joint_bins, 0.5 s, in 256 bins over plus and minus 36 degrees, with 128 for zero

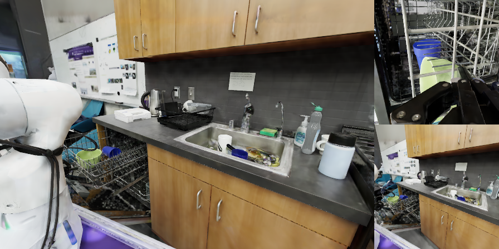R joints 89 61 -15 -108 -81 121 77, 350 441 -178, 93 -17 -32, -32 8 -95, 1. Camera -153 -410 319, 91 32 -28, 34 -94 2

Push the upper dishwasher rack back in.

128 132 128 131 129 126 128 0
